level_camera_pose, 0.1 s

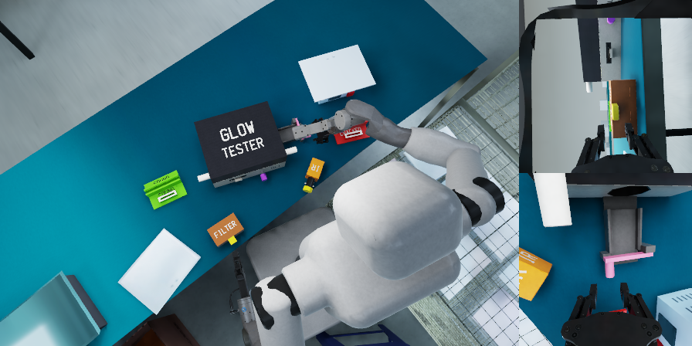R 210 1189 488, -26 95 19, -27 -26 93, 34. L -70 1215 58, -25 2 97, 4 100 -1, 30. Camera 1263, 1 96 27, 100 -1 0
R553797372474595519473474593034 L483804264475502597504600499030

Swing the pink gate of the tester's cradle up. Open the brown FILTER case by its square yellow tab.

R552798372474595519473474593034 L483804265476501597503600499030
